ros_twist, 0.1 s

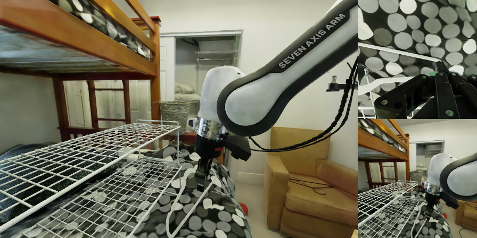R 367 269 232, 9 7 -99, -60 80 0, 0. Camera 71 528 514, 84 -51 -18, -51 -86 1

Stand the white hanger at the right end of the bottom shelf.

twist: {linear: {x: 0.012, y: 0.023, z: -0.025}, angular: {x: 0.03, y: -0.04, z: -0.19}}
gripper: {position: 0.040}
